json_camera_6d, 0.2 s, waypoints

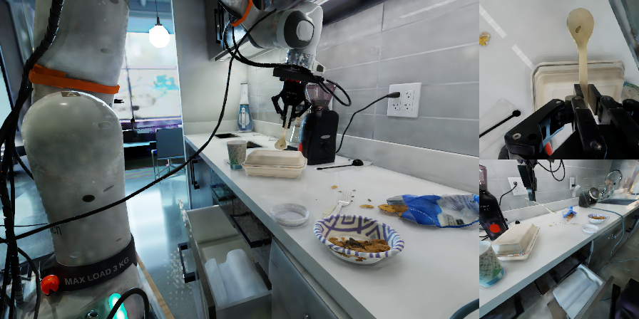R 158 -120 840, -12 93 35, -95 -22 24, 10. Camera 290, -4 -97 -24
{"arm": {"position": [0.158, -0.120, 0.840], "rotation": [-0.302, 0.300, -0.905, -0.945, -0.218, 0.243], "gripper": 0.010}}

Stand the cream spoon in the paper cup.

{"arm": {"position": [0.123, -0.137, 0.859], "rotation": [-0.216, 0.436, -0.874, -0.972, -0.183, 0.149], "gripper": 0.000}}
